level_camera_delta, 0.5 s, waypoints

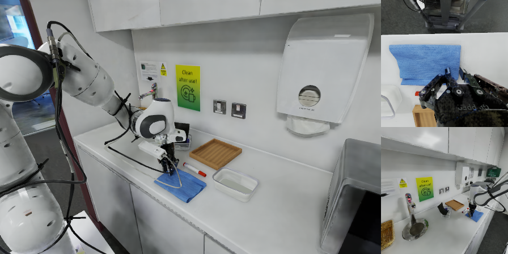R -116 544 718, 0 100 -1, -76 0 65, 34. Camera 569, -1 41 91, 100 2 0

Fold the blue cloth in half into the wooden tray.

R500500500499499499501
